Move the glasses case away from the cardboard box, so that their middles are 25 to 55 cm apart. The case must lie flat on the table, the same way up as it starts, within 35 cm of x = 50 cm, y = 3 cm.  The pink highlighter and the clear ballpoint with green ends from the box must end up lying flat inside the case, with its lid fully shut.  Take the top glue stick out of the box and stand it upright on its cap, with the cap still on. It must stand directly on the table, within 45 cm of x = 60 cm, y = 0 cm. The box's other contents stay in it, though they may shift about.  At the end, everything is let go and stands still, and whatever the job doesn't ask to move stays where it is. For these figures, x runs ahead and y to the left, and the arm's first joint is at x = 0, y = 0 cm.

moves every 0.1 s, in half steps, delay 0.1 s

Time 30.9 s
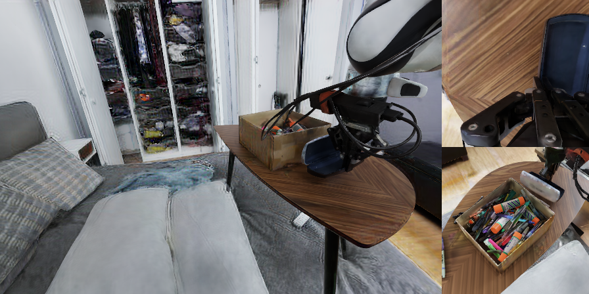C523 R577565366498600503448497585004e609449261

R579496487502440502496
R579496487502440502496
R579494487500440502496
R579496489500440502496
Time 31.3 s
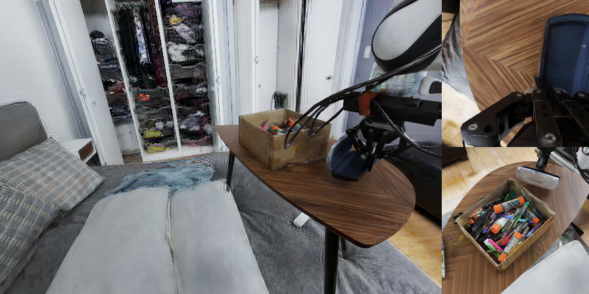C523 R590566366498600502427497568004e612449259

R573496490500442502496
R551496490502456502496
R541502491502462502496
R535508489502466502496
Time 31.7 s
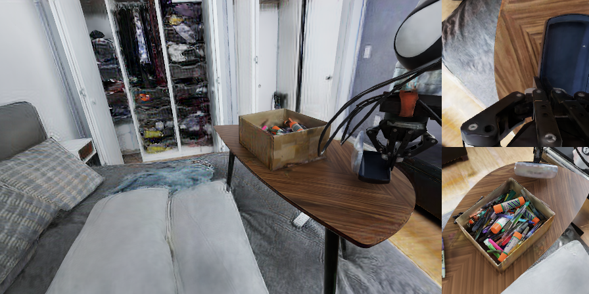C523 R601566366497600501413497549004e615449258

R531510491502470502496
R522516494502476502496
R512518497502484502496
R506520500504488502496
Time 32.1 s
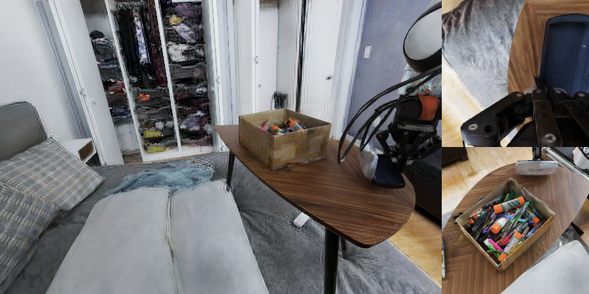C523 R605567365497600500408497539004e616449258

R502522504504490502496
R502524506504490502496
R503526508504492502496
R503526510504492502496
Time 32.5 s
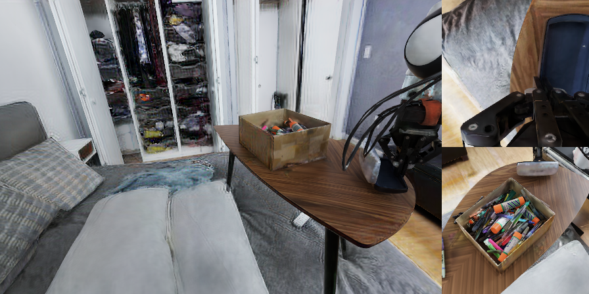C523 R605570364497600500407497538004e616449258

R503520510504492502496
R501514510504492502496
R501508510504492502496
R501506510504494502496
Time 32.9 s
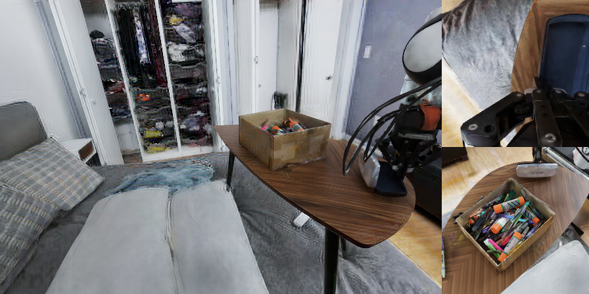C523 R606572364497600499407498537004e616448260

R501504510504494502496
R501504510504494502496
R500506506504494502496
R500504504
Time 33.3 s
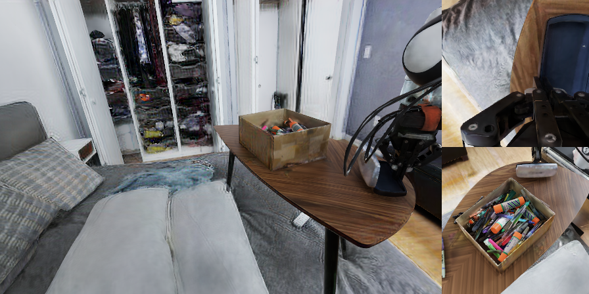C523 R606572365497600501407497536004e616448260

hold
hold
hold
hold
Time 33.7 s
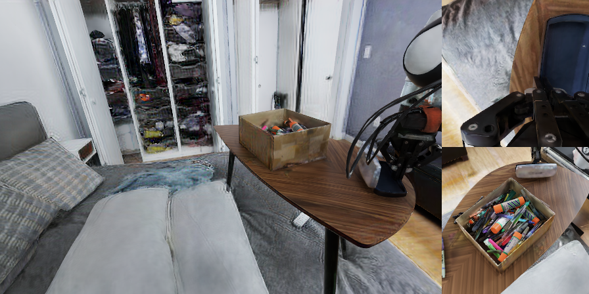C523 R606572365496600501406496534004e616448261

R498500498500500500520
R498500498500500500520
R498500498500500500518
R500500498500502500508
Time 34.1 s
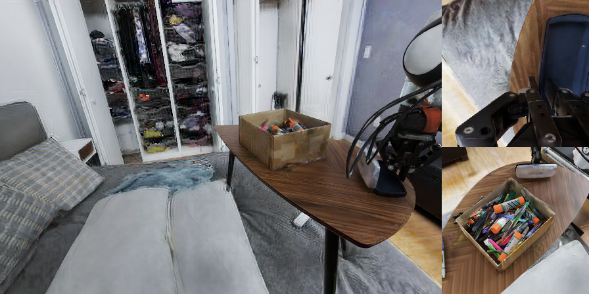C523 R606572365496600502406496534021e616448260

R502460498
R504422498
R504384498
R504360496498500500500
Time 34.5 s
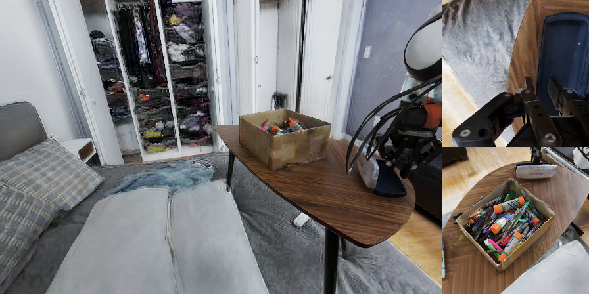C523 R605568366496600502406496534025e616449258

R483362513498490498500
R463376533498480496500
R446406547496472496500
R438432553492470495500
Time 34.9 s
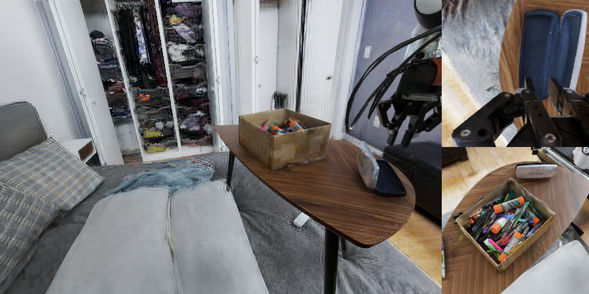C523 R602549370495600505404494529025e618450252

R436450557489470493500
R456472546489478493500
R454482550489478493500
R448486554489476493500
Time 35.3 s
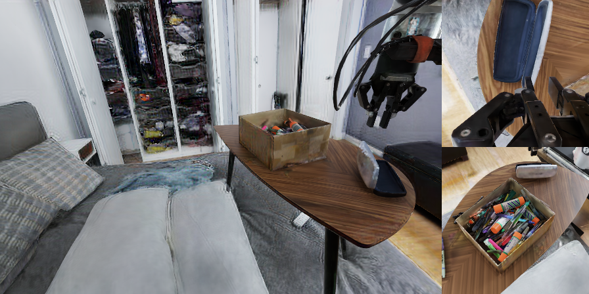C523 R593542377495600504401494516025e617449259

R439482561489472493500
R452486548491478493500
R450490552491478493500
R446494555491476493500
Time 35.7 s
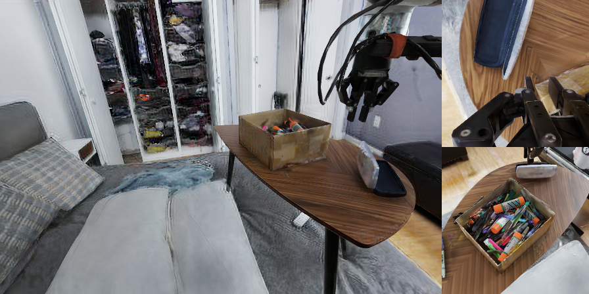C523 R585540385496600503400495504025e615447269

R437494561491472493500
R448494550491478493500
R446496553491478493500
R444496557491476493500
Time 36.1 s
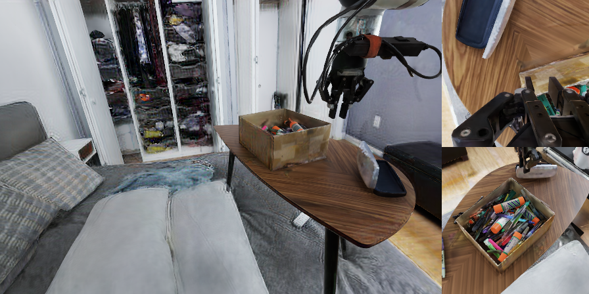C523 R577540393497600502400497493025e613447279

R435496564491472493500
R448496552492478495500
R444498555492478495500
R443498559492476495500
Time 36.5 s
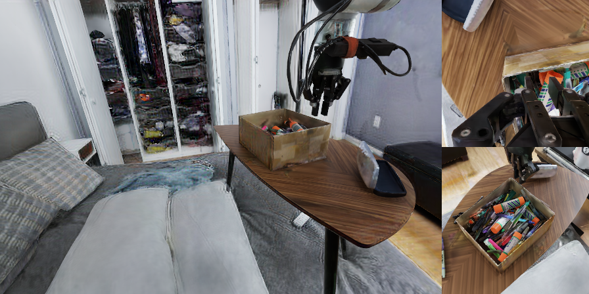C523 R568540401497600501402498481025e609448289

R437494561493474493500
R446496553493478493500
R450496548494480495500
R457496542492482495500
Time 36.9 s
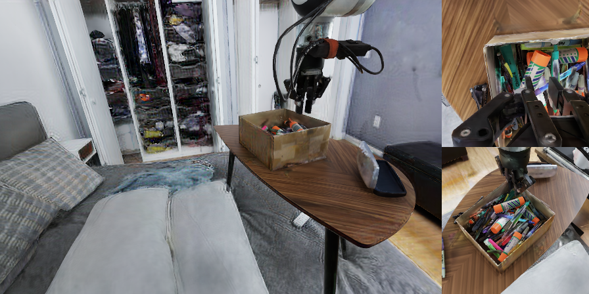C523 R560541408498600501404499471025e606451299

R465494537494484495500
R469494533494486495500
R472494526494488495500
R478494522494490495500
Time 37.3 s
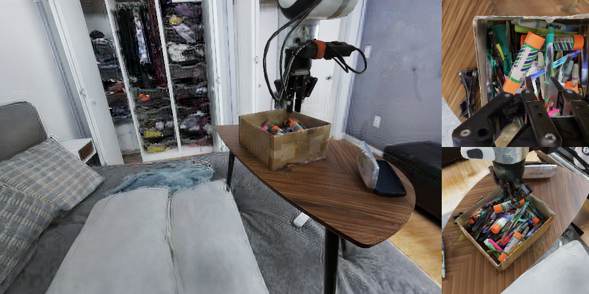C523 R555541414499600500407499464025e603454305

R481492518494490495500
R483492515494492497500
R483492513496492496500
R483494513496492496500
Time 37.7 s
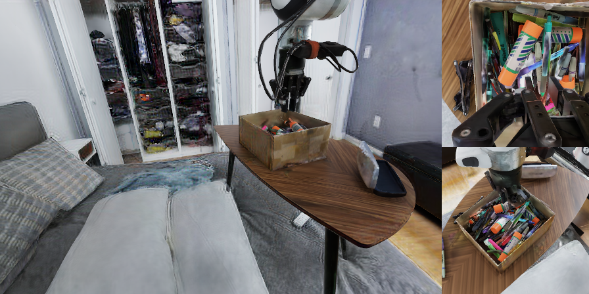C523 R552541417500600499408499460025e602455309

R487494507496494496500
R492494503494496497500
R496494500494496495500
R498492498494496495500
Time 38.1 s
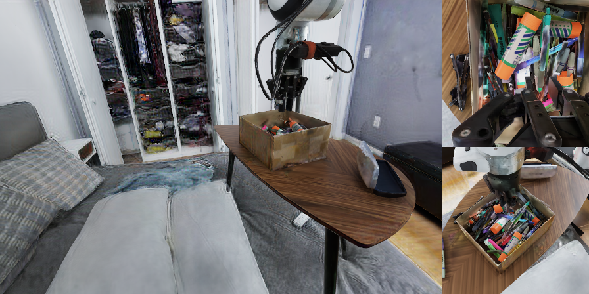C523 R550541418499600499409499458025e601456311

R498492498496498496500
R498494498
R498494498
hold
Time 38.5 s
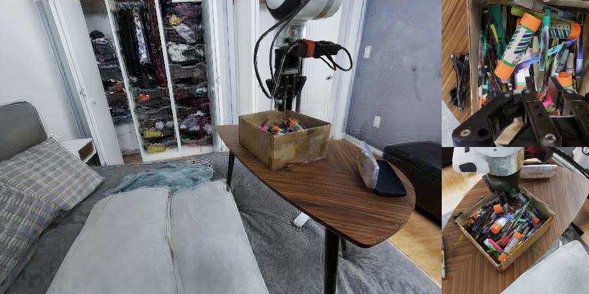C523 R550540418501600498410500457025e601457312

hold
hold
hold
hold
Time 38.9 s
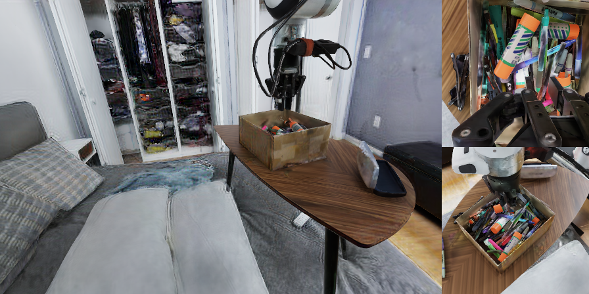C523 R550540418501600497410500457025e600457312

hold
hold
hold
R495514490492500497500
R491528485483502491500
